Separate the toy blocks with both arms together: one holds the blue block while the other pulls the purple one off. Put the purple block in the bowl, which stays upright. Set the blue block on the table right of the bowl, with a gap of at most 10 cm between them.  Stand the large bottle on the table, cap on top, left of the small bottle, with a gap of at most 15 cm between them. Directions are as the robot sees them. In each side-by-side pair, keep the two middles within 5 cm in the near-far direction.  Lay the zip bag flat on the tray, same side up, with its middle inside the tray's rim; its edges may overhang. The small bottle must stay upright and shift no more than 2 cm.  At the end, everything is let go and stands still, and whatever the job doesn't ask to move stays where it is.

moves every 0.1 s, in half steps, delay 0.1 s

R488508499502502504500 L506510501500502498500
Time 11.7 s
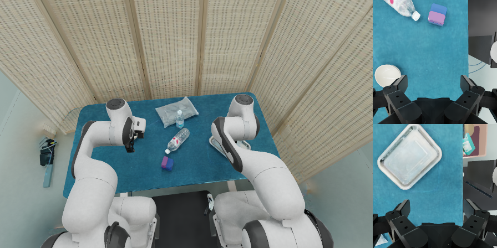C556 R560729378500600501505501400085e568646258 L437729371499600501502501400085e442646252

R478516497501504508500 L512518501499502494500
R458532495502506514500 L522532503497504490500
R448540496502508518500 L524538505497506490500
R442544497504508521500 L528540505499506488500
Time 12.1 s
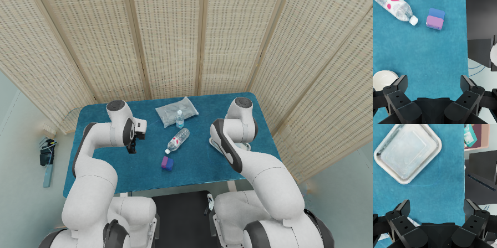C556 R552735377491600503500503400085e569646258 L440734371504600499499499400085e441645254

R444542498504508519500 L528540503499506488500
R444542498504506519500 L526538505499506488500
R444542498502506518500 L525540507497506488500
R446542500502508518500 L527540507497506488500
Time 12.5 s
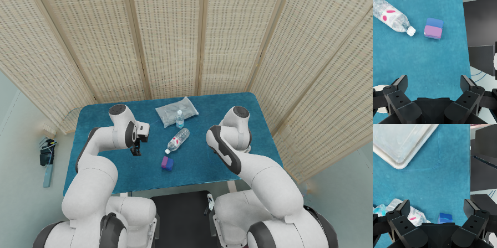C556 R541743376478597506495505400085e572645260 L446742372513599498495499400085e439643259

R445542502502508518500 L525540507499506488500
R444542500502506516500 L527538509499506488500
R444542500500506516500 L525538507499506488500
R443542502500506516500 L525538509499506488500
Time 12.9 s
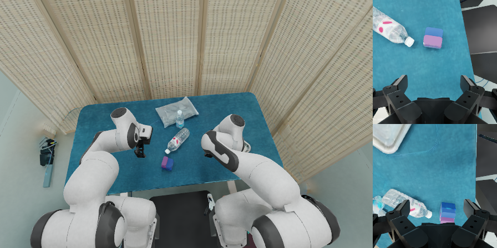C556 R529752375466594508489504401085e575643267 L451750373521598496490498401085e437641266

R443542504502504516500 L527540507499506488500
R445542502502504514500 L528540505499506488500
R446542498500506514500 L526540505499506488500
R446542496500506514500 L526538503499506488500
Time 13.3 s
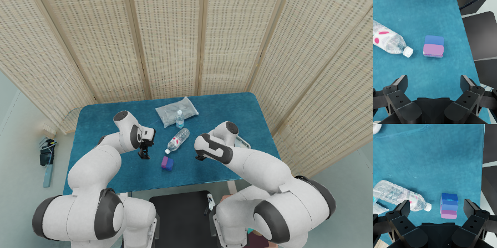C556 R517760375457590510485503401085e575640279 L456759373529596494485498401085e435639274

R446544496500504514500 L526538501499506488500
R446542494501504512500 L528538501499506488500
R446540496501504512500e456494567 L526540499499504488500
R447540492503504512500 L524540499501504488500
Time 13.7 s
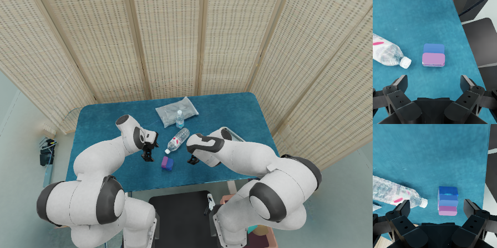C556 R506769373449586511482502402085e571638293 L462767373537593491480498402085e435638283

R447542490503504512500 L526540499501506488500
R453538489501504508500 L516522500501504492500
R459530489501504506500 L504506504
R469522492501502506500 L500494504
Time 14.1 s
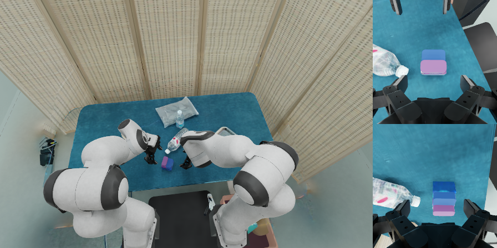C556 R496777370444582513479501402085e561638302 L465772373541591491478500403085e436638290

R483514494
R486512496500502502500
R484510498
R483514494500500504500
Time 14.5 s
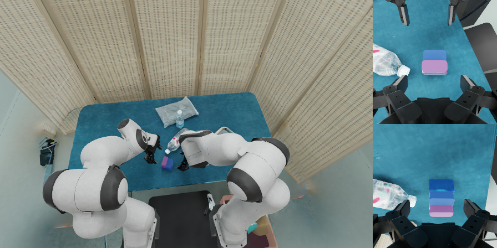C556 R493779369442580513479501402085e557639305 L465771373542590491478500403085e436638289

R486514496
R490510499
R490510499500502502500
R486510496
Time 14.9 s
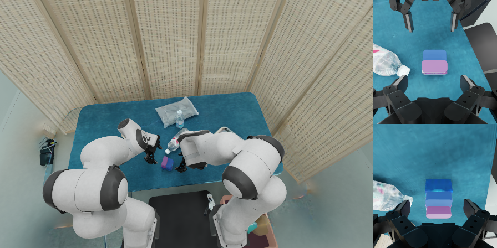C556 R490782368441579513478500402085e554639307 L465771373541591491478500403085e436638289

R488510497
R492506499
R496502500
hold
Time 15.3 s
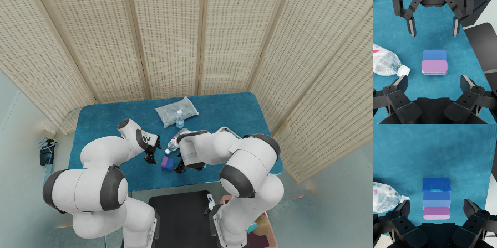C556 R489783367440579513478499402085e552640309 L465771373541591491477500403085e436638290

hold
R490514503 L506516499
R479528504 L515530496
R469542507500502500500 L523548497
R469542508 L522548499
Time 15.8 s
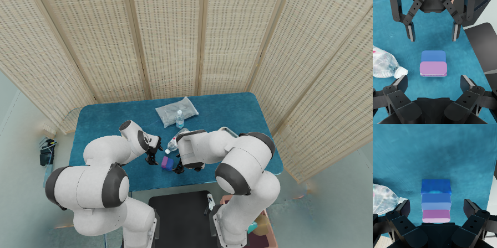C556 R485788367440579513478499403085e547642312 L467777371541591490477500403085e437638293

R475530507 L518536500
R479524506 L514526502
R483520504 L512522503
R485518504 L510524501
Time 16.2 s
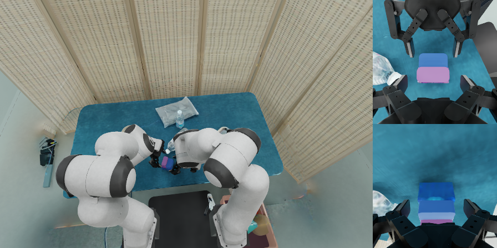C556 R481793369440579514477500403085e540645317 L470783371541591490477500403085e441638300

R490516503 L508520501
R489512505 L506516503
R490512503 L506514503
R492512503 L506514503
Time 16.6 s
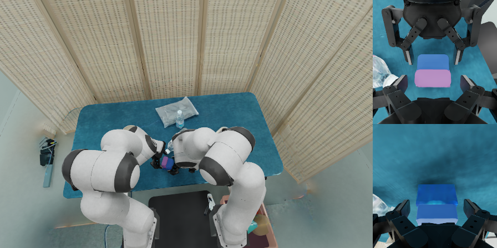C556 R479796369440579514477500403085e537647319 L472786370541590490477500403085e443639304

R492510501 L506512503
R494508503 L504510502
R494506501500500500460 L504508502500500500460
R498504502500500500460 L502506502500500500460
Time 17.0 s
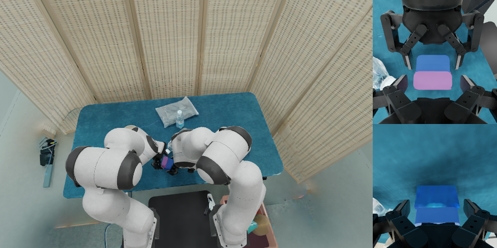C556 R478797369440579513477500403081e536648320 L473788370541591490477500403081e444639306

R498502500500500502460 L502504504500500500460
R500502500502500502460 L500502504500498500460
R500502502502500500460 L500502504500500500460
R502502500500500500460 L500502502500500500460
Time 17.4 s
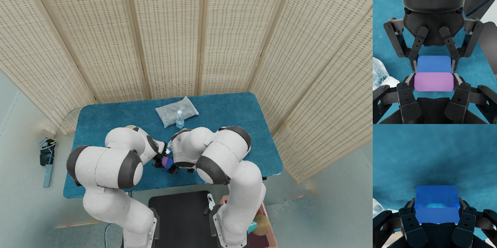C556 R477797369440579514477500403059e535648320 L473788370541591490477500403058e444639306

R502502500500500500460 L500504502500500500460
R502502500500500500460 L500504502500500500460
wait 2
L500498500
L500492500
L500478500
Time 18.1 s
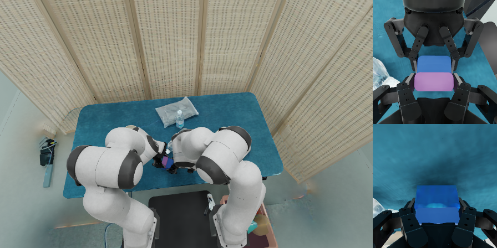C556 R477797369440579514477500403059e535648320 L473788370541591490477500403058e443639305

L500466500
L498444502
L496432502
R500476500 L483440512500494502490
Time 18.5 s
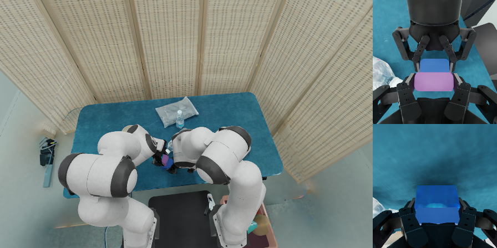C556 R477797370440578514477500403059e537647319 L473778371542590491477500403058e440638298

R500448500 L469462521500492502490
R490424513 L458490535500490502490
R485422522 L455498545498486502490
R479446540498504500490 L448502548498486502490
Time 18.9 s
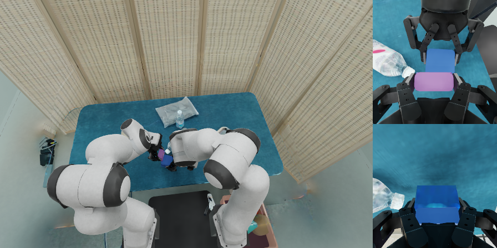C556 R477786372440579514477500403059e542644315 L465773378541591494486500401058e437638294

R470456549 L448504546500486502490
R470466555500506500490 L448502546500486502490
R470474553 L451500545500486500490
R470484555500504498490 L450500547500484500490
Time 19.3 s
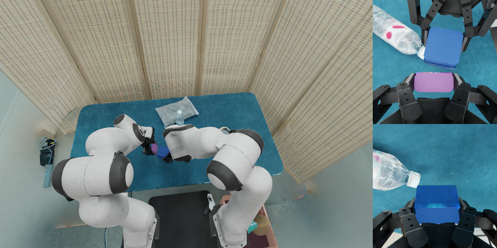C556 R471779382440579516474500403059e542644315 L454773388540592499497500400058e438638301

R469488559500506500490 L449500544500484500490
R469496557500506500490 L449500544500484500490
R469502557500506500490 L449500542498484500490
R467510559500506500490 L449500544500484500490
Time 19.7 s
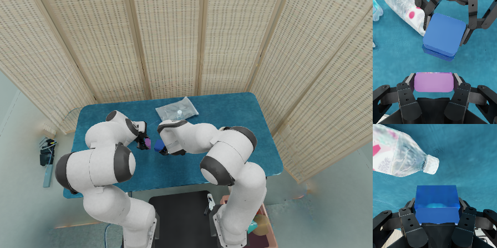C556 R465779394442579518471500404059e537648321 L443774397539592504510500401058e438640308

R467516561500506500490 L449500544500484500490
R467520561500506500490 L449502544500482498490
R467516563500506502490 L447502542500482498490
R465514562502506502490 L447500544500482498490
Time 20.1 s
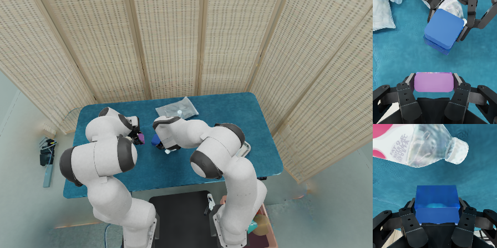C556 R459784406442579520467500406059e530654328 L431774406539592509523500403058e438642315

R467514563500506500490 L449500544500482498490
R465512562500508500490 L450500547500482498490
R465508562500508502490 L450500547500480498490
R465508560502508502490 L451500545500480498490
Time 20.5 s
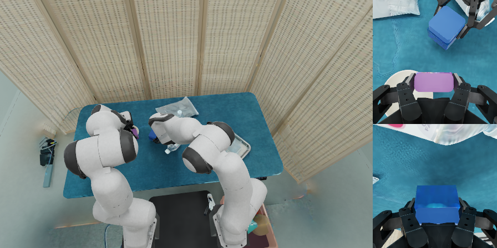C556 R453788419443579523462499407059e524662334 L421774416537592515537500407058e437645322

R469512559502506500490 L449500544500480496490
R477518540 L455510539500482496490
R483524522500504502490 L462518536500486498490
R493524509 L477538524500492498490
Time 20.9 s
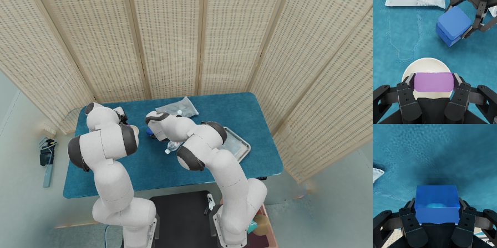C556 R449793427444579524460500409059e519669339 L411776424536591520549499413058e436649330

R493518507 L488544515502496498490
R494506503 L495534506
R494498503 L498522504
R496500502 L500518504
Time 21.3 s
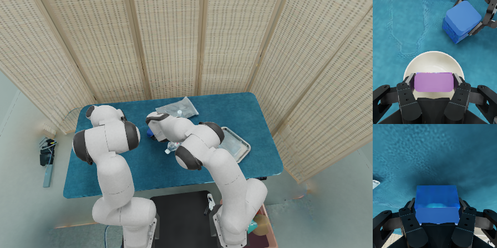C556 R449797427444579525459500409059e518672341 L410784425537591521551500414058e435653336

R496502502 L498526504
R496504502 L498524504
R496504502 L500510504
R496504502 L498506502
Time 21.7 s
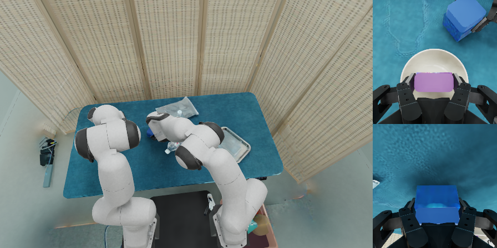C556 R448797428444579525459500409059e518672341 L409788425537591521551500414058e435655338

R496504502 L498510502
R498504500 L498516502
R498504500 L500516504
R498504500 L500510504
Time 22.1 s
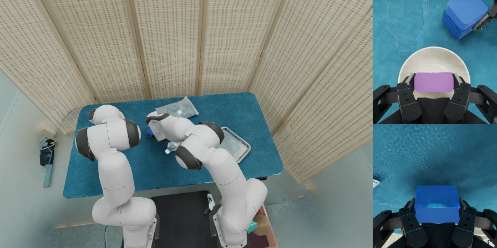C556 R448797428444579525459500409059e518672341 L409791425537591521551499414058e435656340

R498504500
R498504500
R498504500
R498504500
R498504500
R498504500
R498504500
R498504500
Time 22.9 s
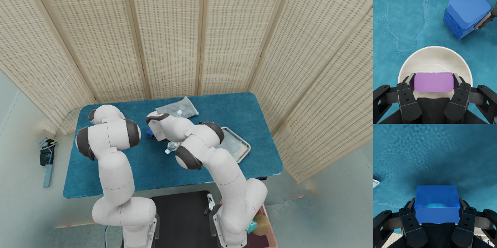C556 R448797428444579525459500409059e518672341 L409792426537590521551500414058e435656340

R498504500500500500525 L500498500500498500514
R498502500500500500525 L500498500500498500510
R500498498500500500525 L500498498500500500510
R500486500500500500518
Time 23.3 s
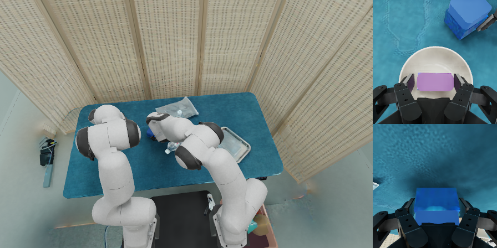C556 R449799427444579525459500409076e518672340 L409791426537590522551500414068e435656340

R510454499500500500508 L498492498
R523434493 L498484498
R521444490 L498484498
R522444501502494498500 L497468494
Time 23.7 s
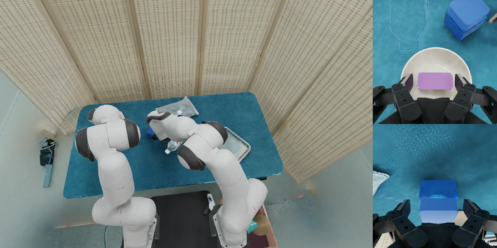C556 R452788427444579525459500409084e522666338 L409789426537590522551500414068e435654338

R527440511503490494500 L494452495
R529424526503488494491 L498446498498500502500
R525426527503486494491 L504460498
R518458522501490494494 L506482499
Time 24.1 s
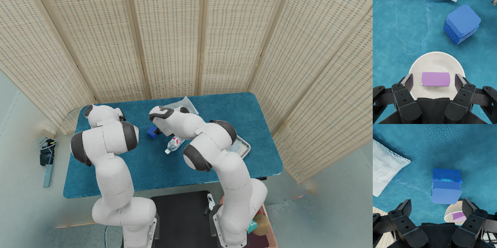C556 R458776432445581522468505405074e527660335 L409779426536591522551500414068e435651333

R515462528503488492493 L511486505498502504500
R516450538505484491493 L515486510495502506500
R516448536503486492500 L517488512495500506500
R520454537503486492493 L518496514497500506495
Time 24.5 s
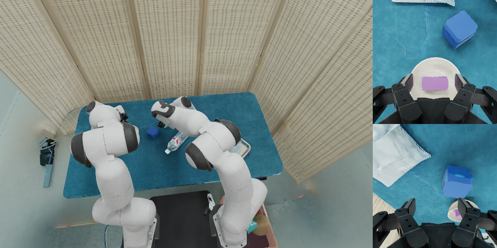C556 R462768439448583519479509403068e529658335 L412777428534592520550500414068e436650332

R522458539505484491493 L522500517497500508495
R516462534503488494495 L522502517495500506500
R520464537501486494492 L524502521495502506500
R525468543505482491492 L522504523495502507500
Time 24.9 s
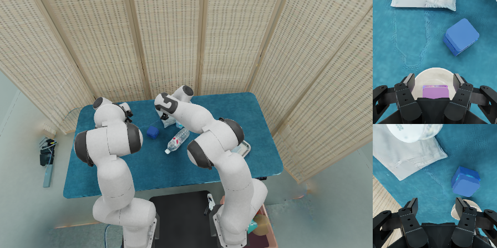C556 R466761446451586516491513401060e531658336 L417777431530594518550500413063e439650333

R516472534503490494493 L518500516497500506500
R520476535502490496493 L524502521497500508495
R528478539505484493493 L522504521495502507495
R536476556503482492485 L533502530495502509495
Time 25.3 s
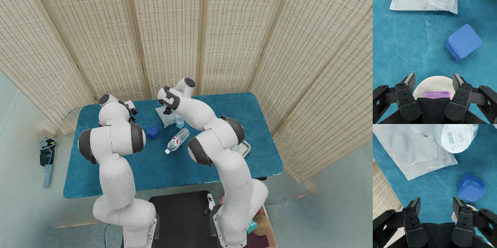C556 R471757454455588514502517401045e532661340 L422777435526595515549501413058e442652335

R538478557501482492493 L537502532495502509500
R536490552503484492488 L529502529495502509488
R534496550505486493493 L527502531495500509489
R539502549503486494485 L531502532493500509493
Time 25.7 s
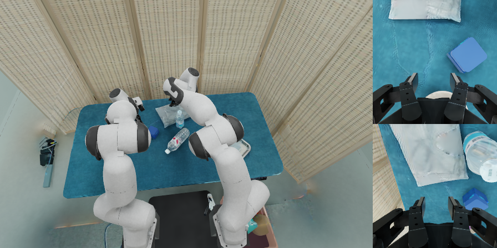C556 R480755465458590511515519403032e533667348 L429777442520597512547501412045e446654338

R542504551503486494491 L531502530493502509500
R543506549502486496487 L529502531495502507500
R541508547502488496494 L527502529495502507500
R542510541500490496491 L529502529493502509500
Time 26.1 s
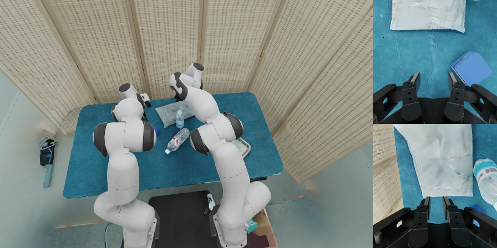C556 R490758475461592508526519405017e536674355 L436777448515599509546501411045e450658342

R542512541500490496495 L533500532493500509500
R542514539502492498485 L531500532495500509500
R544514537502494498488 L529502528495502509500
R546518534500494498492 L529502528495502509500
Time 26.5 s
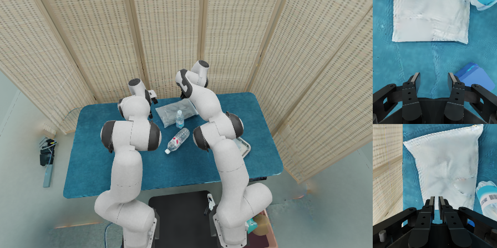C556 R500763483463593507532520407001e540683362 L443778454509599505545501411045e454662346

R545518531500494498500 L531500532495502509500
R547522532 L531500532495502509500
R547524528 L531500530493500509500
R541522525502498500499 L516500516495500506500
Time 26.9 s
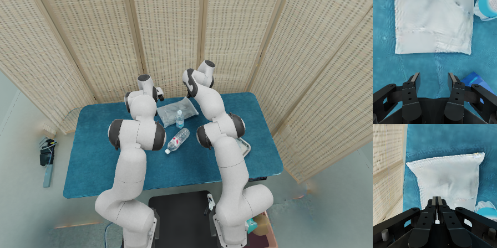C556 R511770489464593506535519408001e544691368 L451778460503600501543500410045e457667349

R534516522 L501500506
R524510517e526524515 L490500497
R511500509e519512508
R513498510500498500499
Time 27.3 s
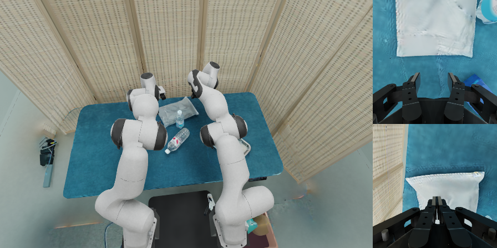C556 R517774492464593506536519409001e548696371 L451778461502600501543500410045e458669351

R511500509
R513504510
R515500510
R509496507
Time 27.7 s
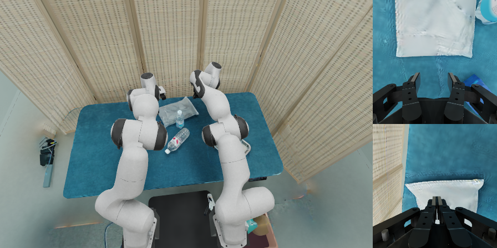C556 R520776494464593505537519409001e551699372 L451778461502600501543500410045e458669351

R507498507
R509500507
R509498507
R503492506
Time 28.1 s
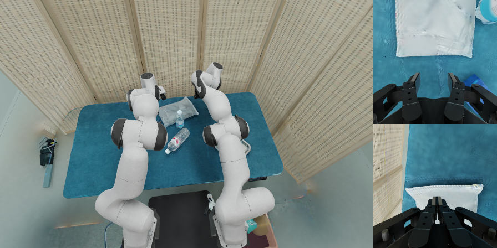C556 R522778495464593505537519409001e552701373 L451778461502600501543500410045e458669351

R498492504
R496492502
R498492502
R500492502
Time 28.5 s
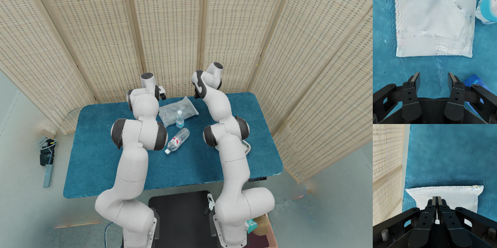C556 R522778495464593505537519409001e552702373 L451778461502600501543500410045e458669351

R500492502
R500494500
hold
hold
hold
